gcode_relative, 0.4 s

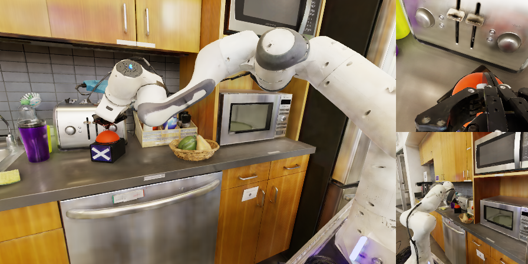R 792 437 290, 74 7 -67, 9 -100 0, 0. Camera -36 607 500, 76 -59 -28, -60 -80 4

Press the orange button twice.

G91 G1 X-3.1 Y-2.0 Z-14.5 A0.0 B0.0 C0.0 S0.4
